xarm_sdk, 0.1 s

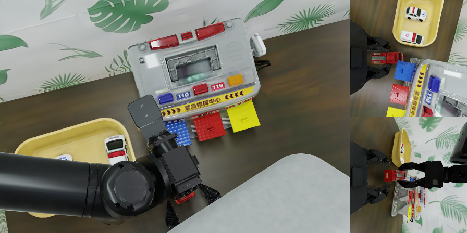R 184 27 54, 94 22 -26, 23 -97 0, 65. L 228 38 70, 3 0 -100, 17 -99 0, 42. Camera 165 51 1013, 18 -6 -98, -29 -96 0
right.set_servo_cartesian([184.0, 26.7, 53.8, -179.0, -75.2, 12.1])
right.set_gripper_position(600)
left.set_servo_cartesian([227.8, 38.2, 70.2, 179.8, -1.9, 9.8])
left.set_gripper_position(391)

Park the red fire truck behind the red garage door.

right.set_servo_cartesian([183.9, 26.4, 53.2, -179.0, -75.1, 12.1])
right.set_gripper_position(603)
left.set_servo_cartesian([229.1, 38.8, 63.2, 180.0, -2.1, 9.8])
left.set_gripper_position(287)
